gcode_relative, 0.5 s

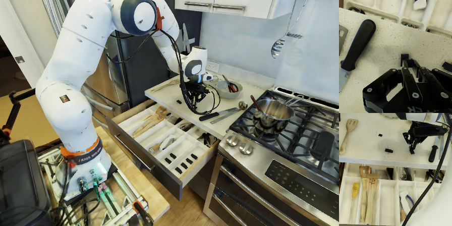R 639 -43 40, 0 0 -100, -22 97 0, 17. Camera -77 -525 638, 56 55 -62, 69 -72 -1

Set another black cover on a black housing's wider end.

G91 G1 X-1.2 Y-2.3 Z-6.5 A0.0 B0.0 C0.0 S0.1
